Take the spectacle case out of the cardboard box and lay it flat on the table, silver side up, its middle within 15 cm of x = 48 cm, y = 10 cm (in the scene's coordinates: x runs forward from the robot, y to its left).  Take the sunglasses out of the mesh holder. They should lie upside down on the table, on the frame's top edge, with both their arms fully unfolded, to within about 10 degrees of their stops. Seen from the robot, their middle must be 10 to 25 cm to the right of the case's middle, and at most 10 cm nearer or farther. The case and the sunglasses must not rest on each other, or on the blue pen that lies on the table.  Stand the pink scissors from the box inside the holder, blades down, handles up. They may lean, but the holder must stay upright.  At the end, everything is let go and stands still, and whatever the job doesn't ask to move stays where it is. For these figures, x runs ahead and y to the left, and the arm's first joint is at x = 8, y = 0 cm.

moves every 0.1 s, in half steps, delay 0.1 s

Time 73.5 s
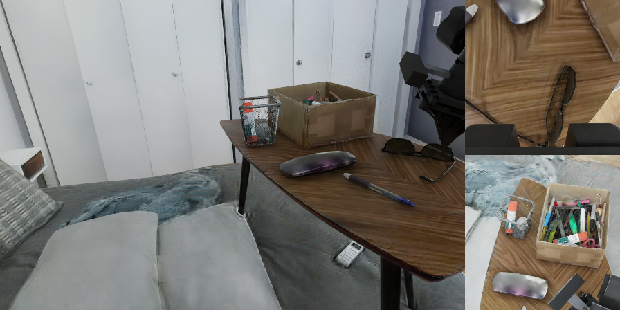C523 R601563393475592531529476593013

R496494508
R498492507
R498496501
hold
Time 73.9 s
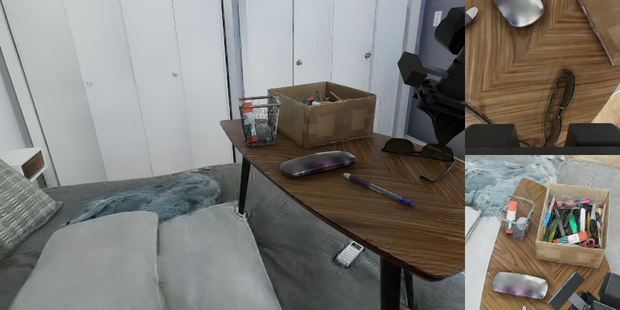C523 R601562394474591532528476593013

hold
hold
R502508503
R503516508
R503522510
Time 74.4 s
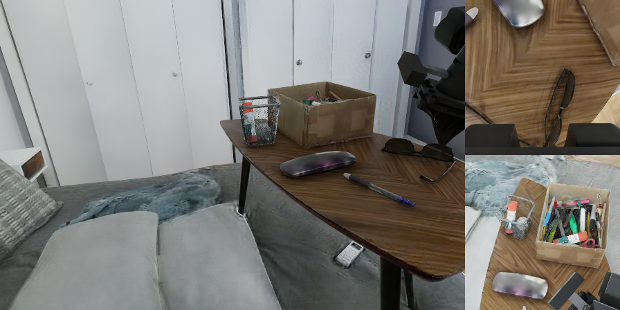C523 R601563394474591531528477593013

R505522514
R505522514
R507524512
R506524511
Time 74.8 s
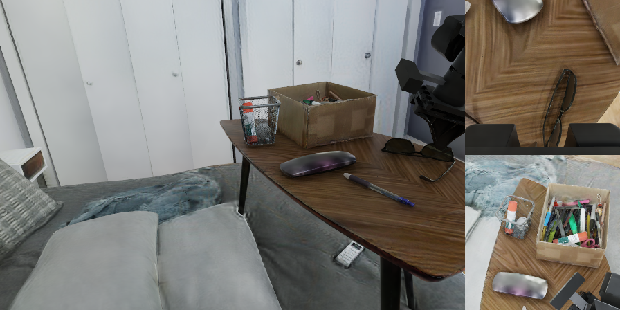C523 R601566396474592531528477593013

R506524508
R506520505
R506520505
R505520506
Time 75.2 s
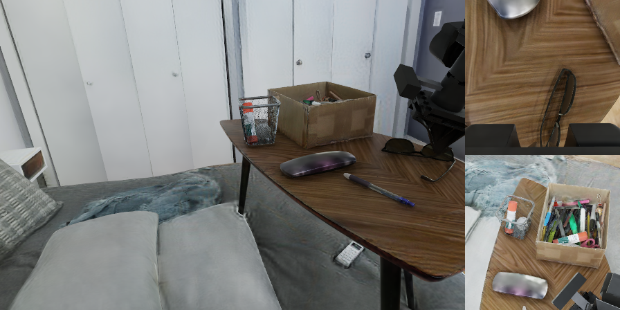C523 R601569398474591531528477593013

R505522506
R504516502
R506510501
R504506499
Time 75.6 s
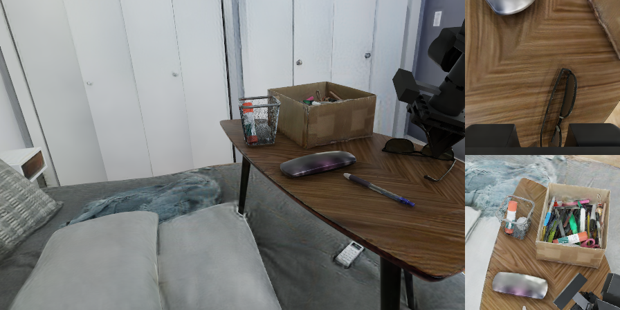C523 R602571398474592531528477593013

R504506499
R503506500
R503506500
R503508498
R502508496
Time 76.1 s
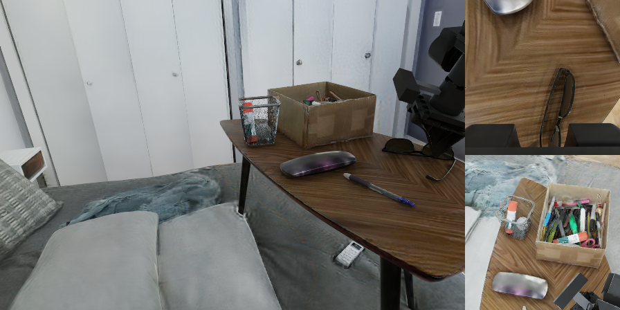C523 R602571399474591532528476593013

R501508494
R500508493
R500508493
R500506493
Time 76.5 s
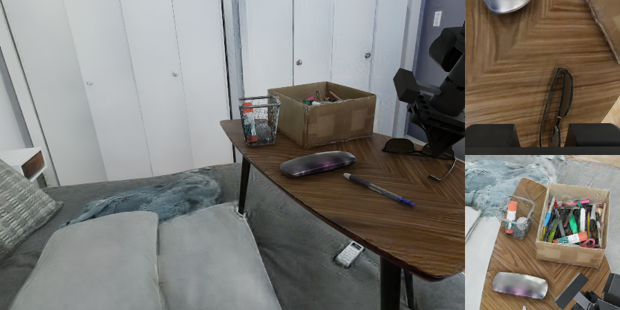C523 R602571399474591532528476593013

R501504494
R500502497
hold
hold
R499500498500500500486
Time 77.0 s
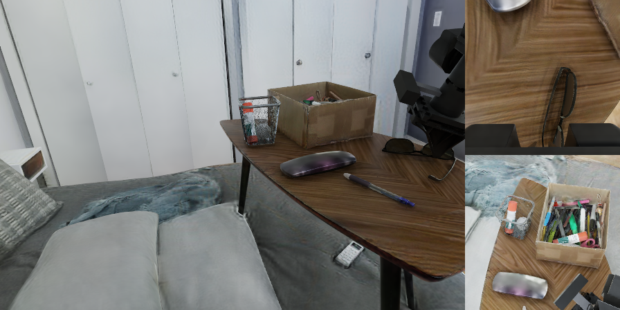C523 R602572399474591531528476593013

R499500498500500500486
hold
hold
hold
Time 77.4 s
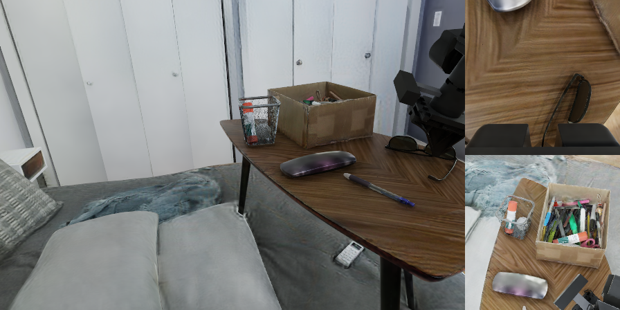C523 R602572399474591531528476593002

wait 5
R495500496491512504498
R492498493480524507498
R487498492474534512498
R484496499472540513498
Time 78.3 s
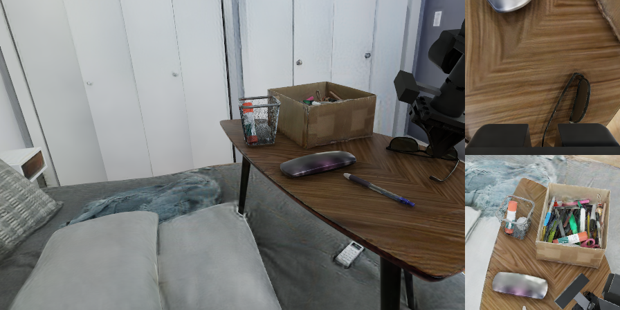C523 R602572397474593527533483593002

R479496499475546514498
R474494499476548515498
R468492497484552515499
R463490498488554511499
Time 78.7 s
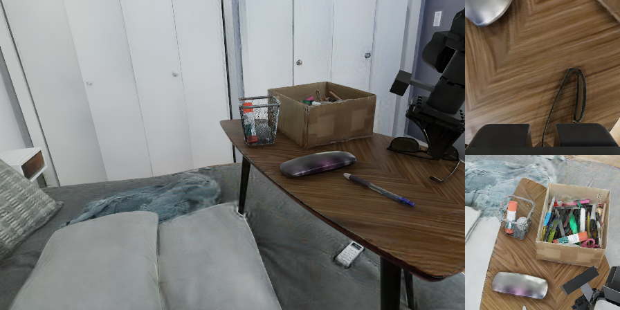C523 R600572395473594519553498585001

R456490498491556512499
R452490499493558510499
R453492498493558508499
R458492494492560506499
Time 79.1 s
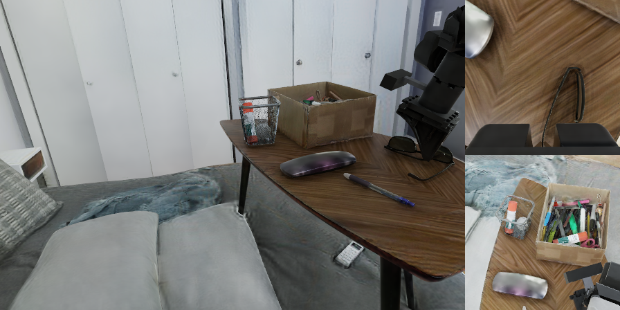C523 R594572394473594522572505569001

R458492494492560506499
R456490495493560508499
R456490498496560508499
R456488498497560510499
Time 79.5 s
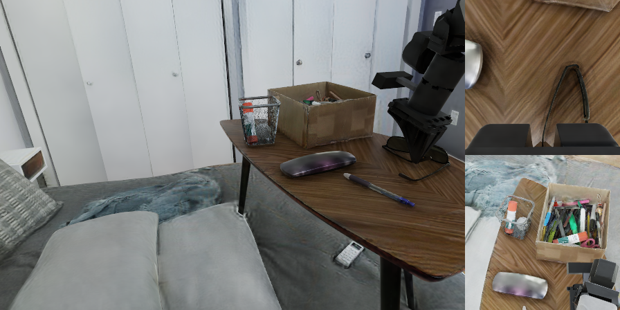C523 R588572394476594525588510546001

R459488499497560510499
R460488497497560510499
R462486499499560508499
R463486501499560508499
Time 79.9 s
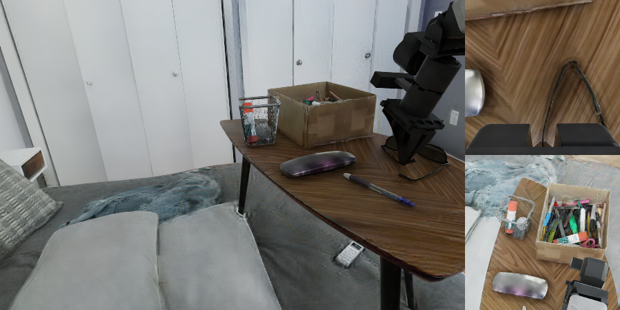C523 R582573394478593529597516521001

R467486503499560508499
R466486505502560509499
R468484507503560510499
R467482510504560509499
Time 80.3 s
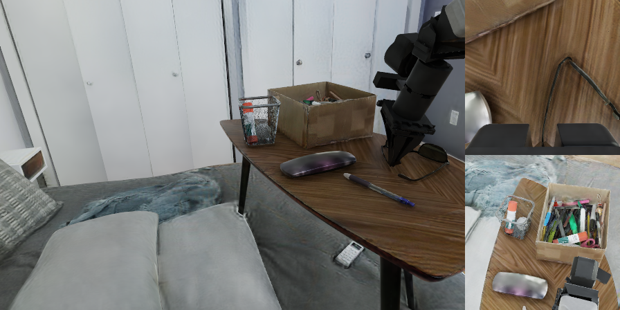C523 R576573395483593533598520494002

R470482513504558509499
R475480517506552508499
R479478516505546506498
R482480516506542505498
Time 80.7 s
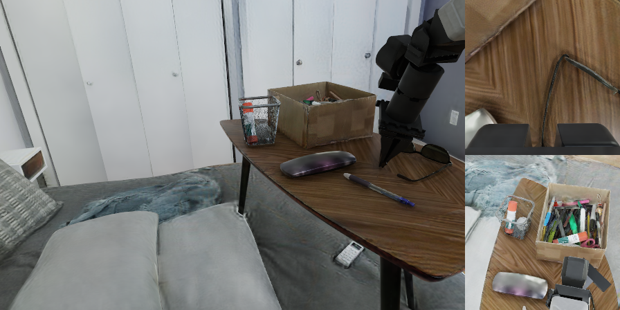C523 R572574396488592537592524470002

R482480519508538504499
R482480519508536504499
R483482518508532504499
R486482515507524502498
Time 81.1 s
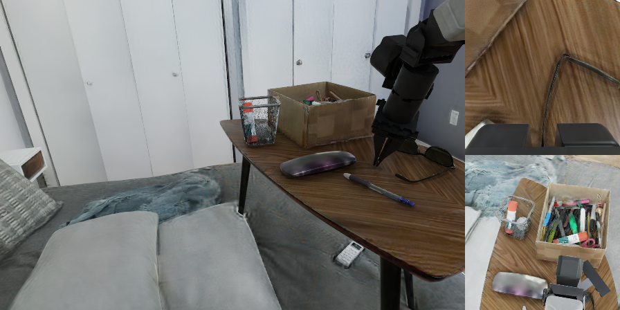C523 R570573397493592539585526455002

R491482512507516502499
R493482510506510501498
R494484509506506501498
R493484508506504501498
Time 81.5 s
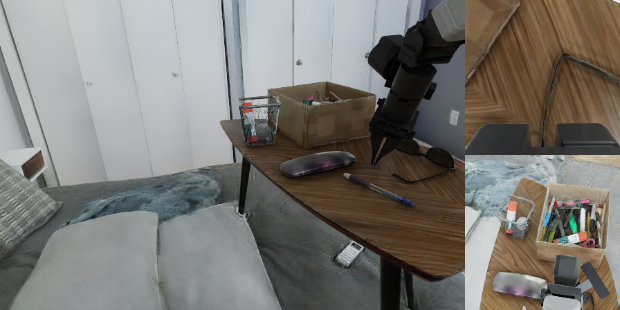C523 R570573398495591540582527449002

R493484508
R493484508
R493484508
R496484508
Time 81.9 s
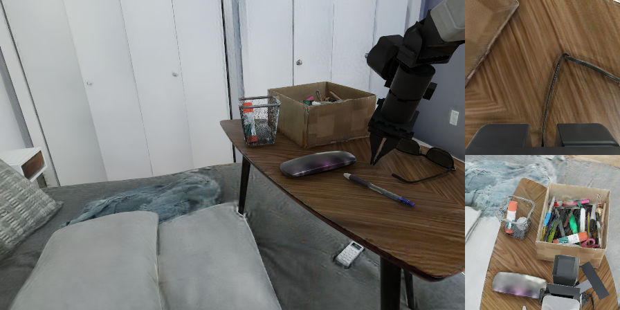C523 R569573398496591540581527448002

R498484507
R498484507
R498486507
R498490507
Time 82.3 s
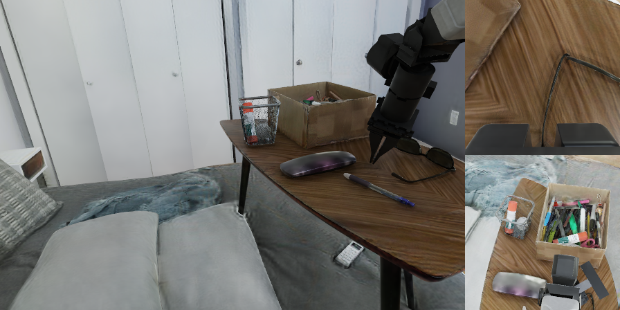C523 R569572398496591541581528448002

R499494506
R498496504
R498496504
hold
hold
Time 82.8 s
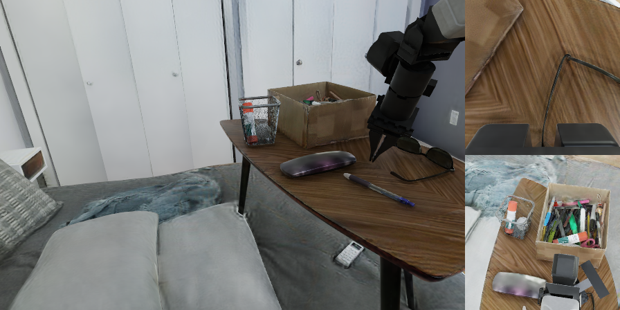C523 R569571399495591542581528448002

hold
hold
hold
R500502497499500498518
R500502497500500500518
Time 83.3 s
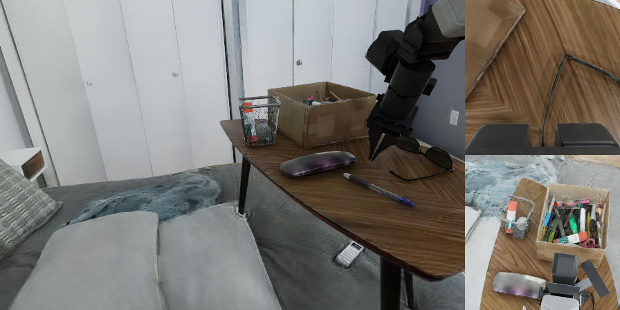C523 R569571399495590543581529448003

R502502499500500500516
hold
hold
hold
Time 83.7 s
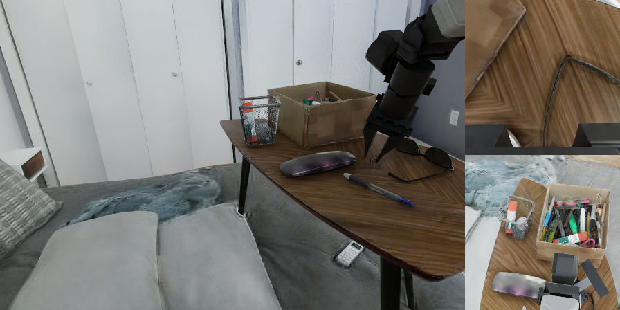C523 R569571399495590543581529449021

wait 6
R500502497
R500504497
R500504497
R500504497
R500504497
R500504497
R500504497
R500504497
R502504496
hold
hold
hold
hold
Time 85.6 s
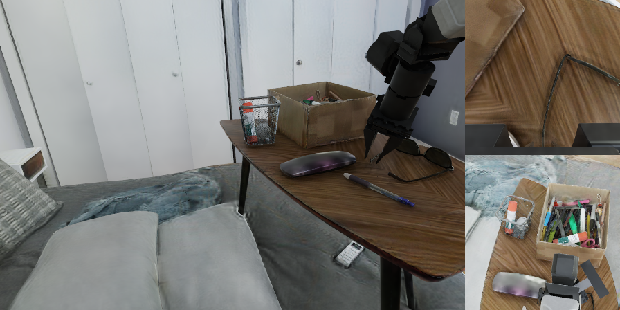C523 R569571399495590542581528449021

R499488496
R500478490
R502460483
R502450476
R501446474
R499444476
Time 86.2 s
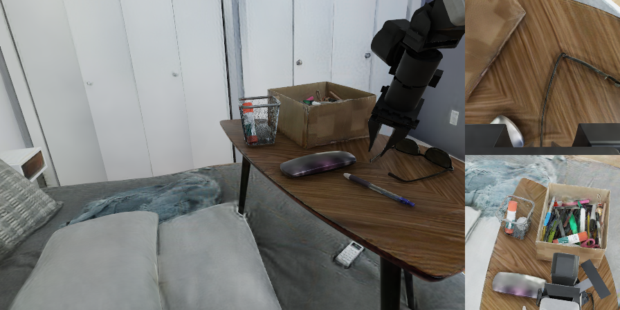C523 R570565396495590542581528449021

R499460476494510495500
R500472480488522491500
R497480490488532487495
R497482502489540486495
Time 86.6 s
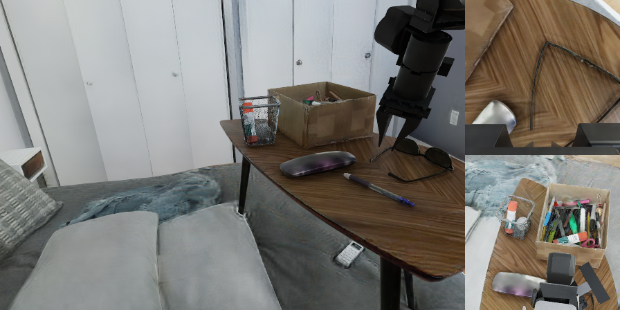C523 R571560389501593536580521443019

R498492504488542484500
R501506504487542482500
R499512506489536486500
R498510507490534487500
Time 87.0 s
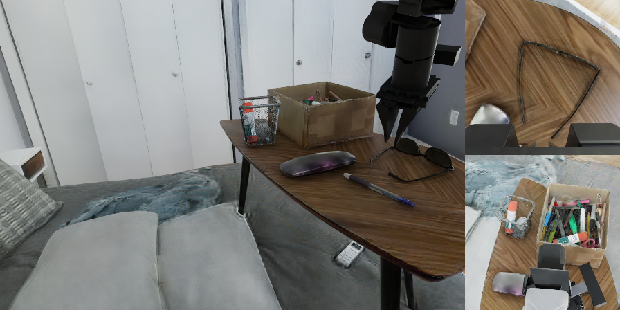C523 R572557386514595526569509428014

R498508504489536486500
R496508505490532487500
R494510512497522492500
R494510515499512496500
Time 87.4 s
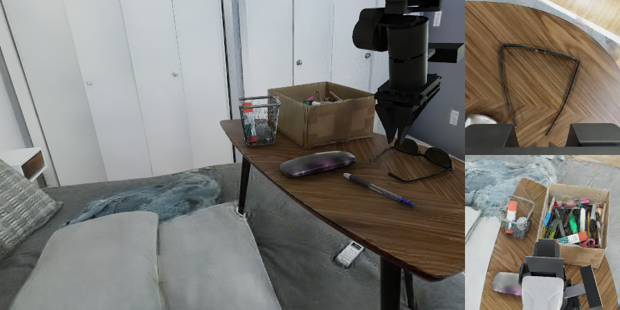C523 R572557384524596517558500418014

R494510512499506496500
R496510511
R494512509
R495510506
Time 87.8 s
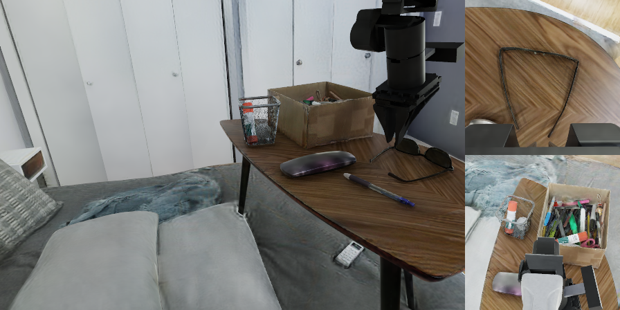C523 R572557385526595516555500416014

R497506502
hold
hold
hold
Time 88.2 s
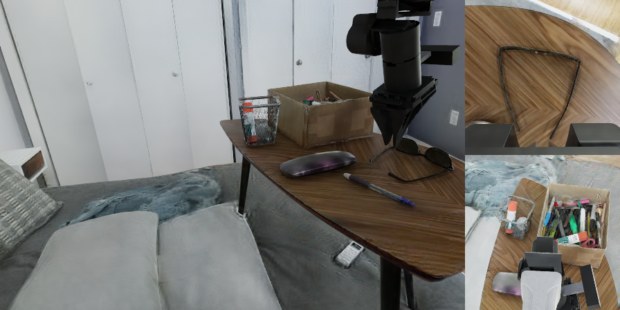C523 R572558386527595516554499416014

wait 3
R497510500500508500495
R493520498500516500495
R492528496500522500500
R492532496500526500500
R494536495500528500500
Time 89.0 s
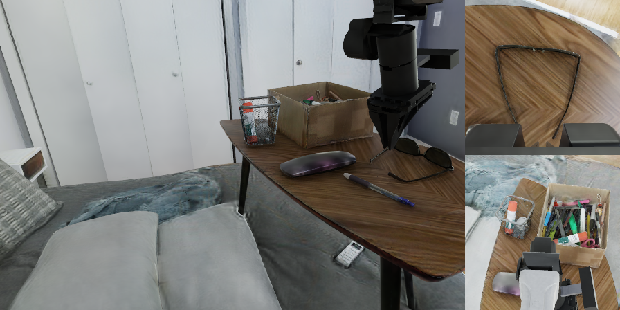C523 R570560386528595514549499413009

R495538494498528501500
R498542491498520501500
R500544490497514500500
R502544486496508498500
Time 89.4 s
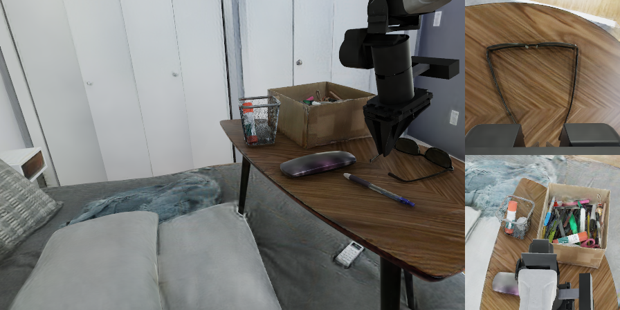C523 R569564387529595512538500408009

R502542486496504498500
R505536486
R508534487
R508534487
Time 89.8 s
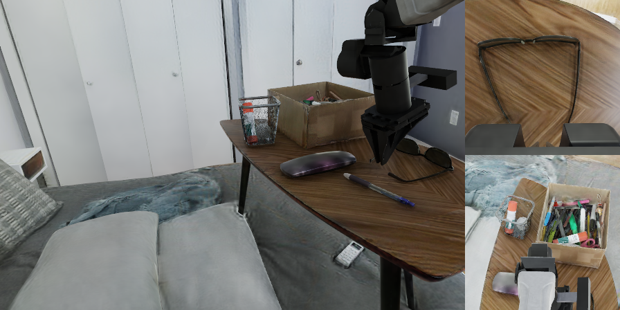C523 R569568387529595512537501407009

R508534487
R508532487
R508524487
R508520487
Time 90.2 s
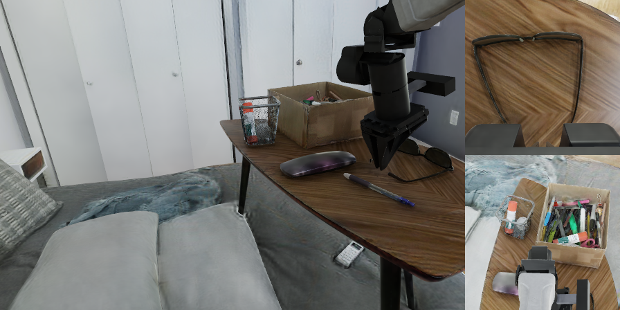C523 R569571387529595512537500407009

R508516487
R508516487
R508516487
R508516487
R506512491
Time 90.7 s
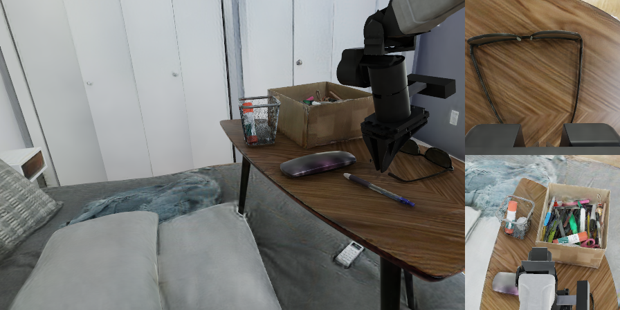C523 R569572386529595511536499407009

R502504496
hold
R502502499500500500540
R502500499500500500540
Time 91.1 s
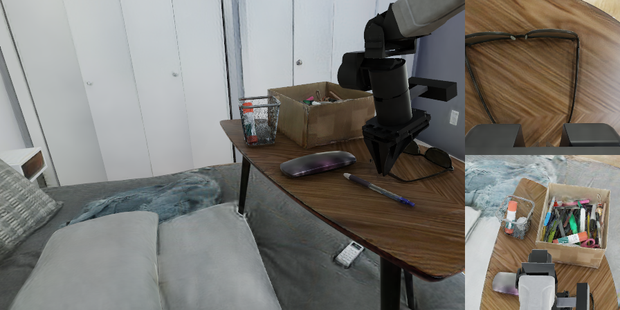C523 R569573385530595510536498407016

R500500500500500500540
R500498500500500500529
R500498500501500502517
hold
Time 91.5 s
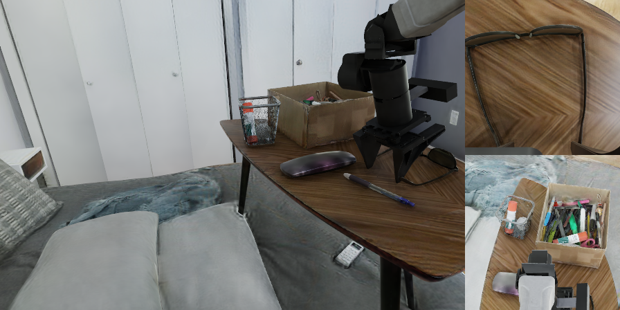C523 R570573385530595510536498407072

hold
R501496502
R500496503
R498496501
R498496501
R498496501
R500496500
R500496500
R500496500
R498494501
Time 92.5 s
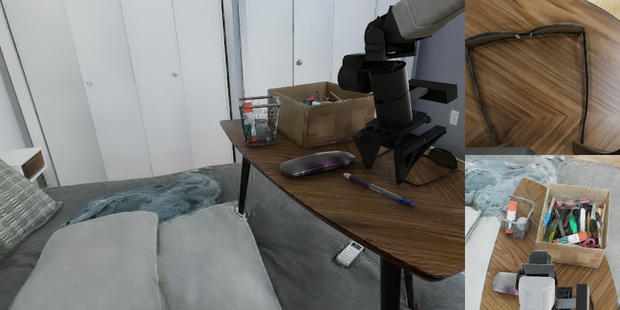C523 R570574385530595510536498407074

R498494501
R498494501
R498494501
R498494501
R498496501
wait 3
R497498500498500501481
R497498500498500501481
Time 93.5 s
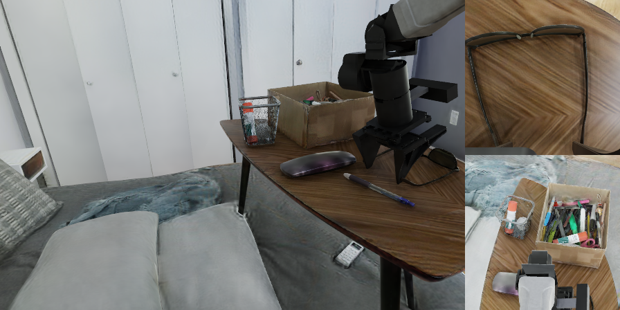C523 R570573385530595510536499407068

R498498501500500500493
R498498501500500500508
hold
hold
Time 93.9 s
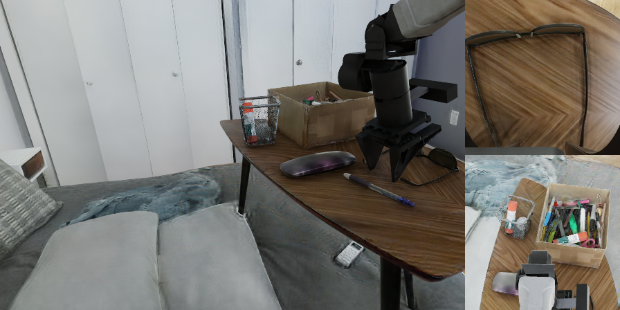C523 R569573385529595510536499407055

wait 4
R498498504
hold
hold
hold
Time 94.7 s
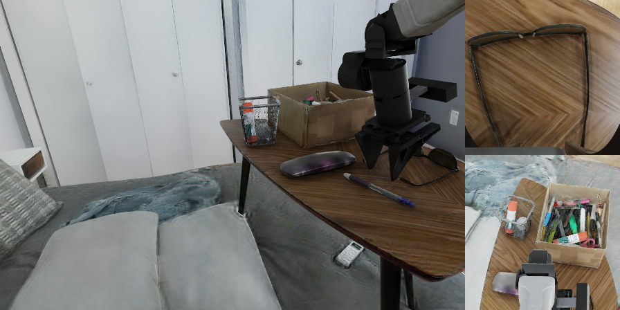C523 R569573385529595511536500407055

hold
R496488498
R492472496
R485450496
R476436495
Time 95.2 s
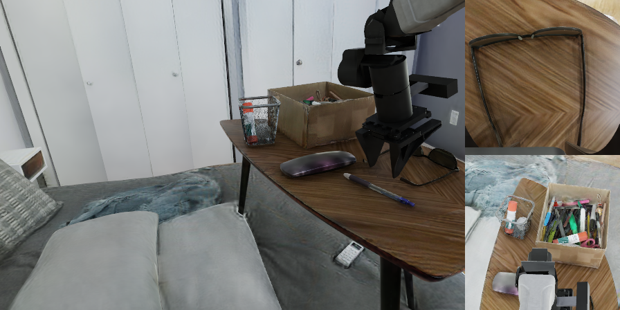C523 R569570384530595509536497407055

R476428508507494500500
R482426519512486499500
R498432537514474495500
R512436546515462486500
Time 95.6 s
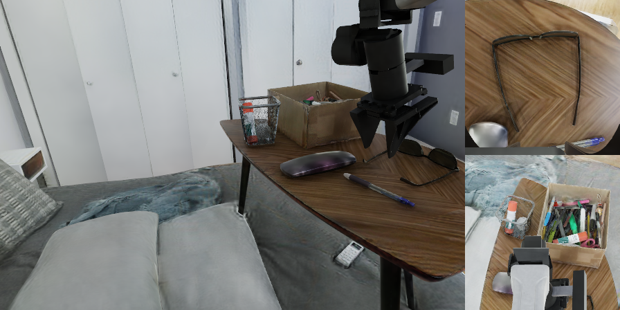C523 R566560386529595512539499408055

R520440553514454482500
R527446552513450478500
R530456553511448474500
R533464557508448471500
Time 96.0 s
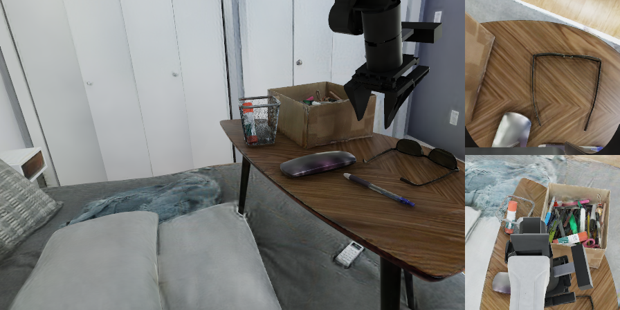C523 R565548394528592527558506419055

R534470567509448473500
R535482576508448471500
R535498576504448469500
R535506579503448468500
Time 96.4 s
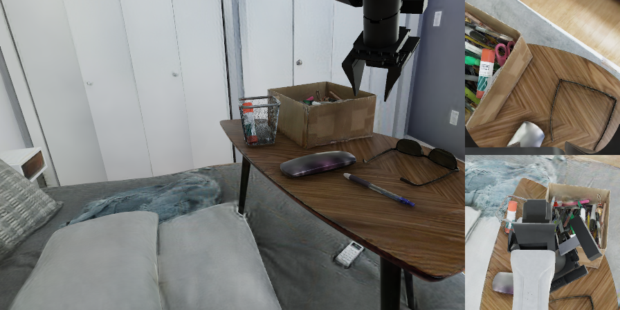C523 R567538404526586544577509437055

R533512583501450469500
R532512586503450468500
R531516587504450469500
R528518587501448469500
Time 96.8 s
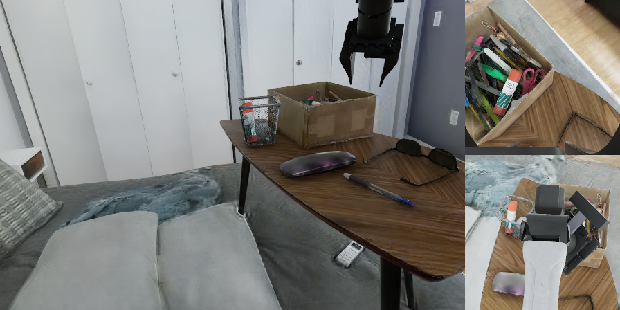C523 R569535418522579557591505458055

R525520586500448470500
R521522584501448474500
R516530558497460480500
R512540549496464481506
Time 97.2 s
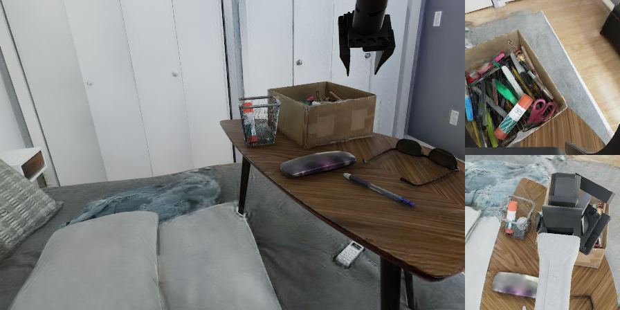C523 R572532432516573566598496481055

R509544548497466482506
R507548550498468484500
R509550536495478486500
R511554527494482489509
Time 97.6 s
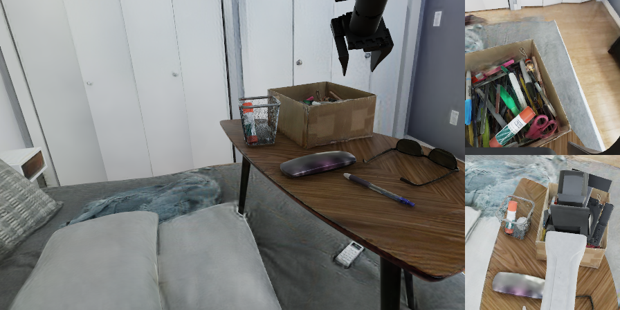C523 R572533438510570571599490496061

R507552525497484492509
R507556520494486492505
R512568509488488491500
R512564509490490490500
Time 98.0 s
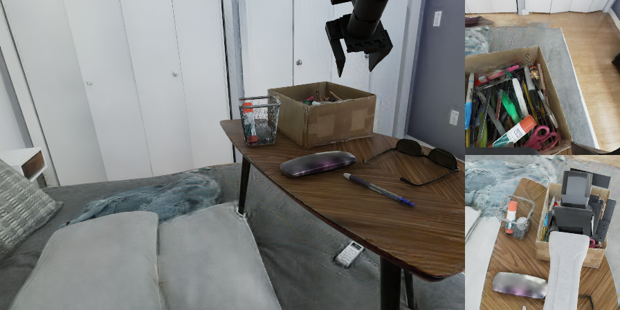C523 R572533442505567574599489503071

R513568508488492491500
R513568508490492490500
R513566508490494493500
R514564502488496494500
